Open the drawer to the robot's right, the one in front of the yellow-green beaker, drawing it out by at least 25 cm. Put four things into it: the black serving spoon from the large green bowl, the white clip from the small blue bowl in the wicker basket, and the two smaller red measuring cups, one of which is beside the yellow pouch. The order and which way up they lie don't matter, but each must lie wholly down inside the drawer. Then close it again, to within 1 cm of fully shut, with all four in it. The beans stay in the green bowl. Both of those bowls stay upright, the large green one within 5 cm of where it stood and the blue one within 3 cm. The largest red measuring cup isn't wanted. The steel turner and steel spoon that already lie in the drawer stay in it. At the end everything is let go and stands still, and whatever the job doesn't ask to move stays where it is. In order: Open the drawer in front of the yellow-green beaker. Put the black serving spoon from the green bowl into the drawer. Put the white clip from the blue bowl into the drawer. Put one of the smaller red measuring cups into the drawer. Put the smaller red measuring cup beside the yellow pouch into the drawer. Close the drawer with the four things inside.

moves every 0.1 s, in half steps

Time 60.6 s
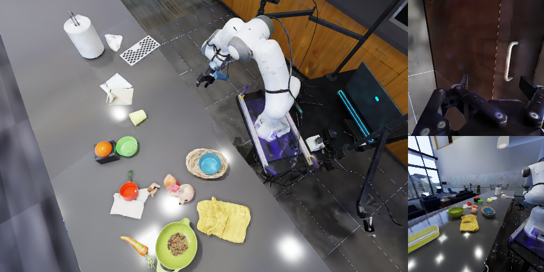C564 R492797484447577464436436458084e550654437

hold
hold
hold
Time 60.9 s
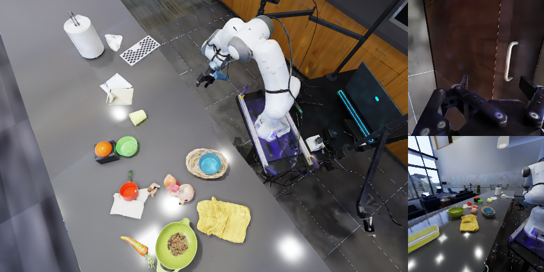C564 R492797484447577464436436458084e550654437

done
